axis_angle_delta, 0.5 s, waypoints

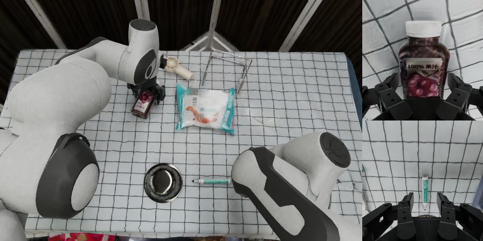R 351 -214 123, -1 28 -96, -100 -4 0, 40. L 644 111 22, -20 7 -98, -33 -94 0, 80. Camera 233 -30 857, 37 1 -93, 4 -100 1

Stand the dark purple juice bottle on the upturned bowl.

right position: 0.0 0.0 0.0; gripper: 4.0
left position: 0.0 0.0 0.0; rotation: 0.82 0.03 0.58 0.1; gripper: 2.6
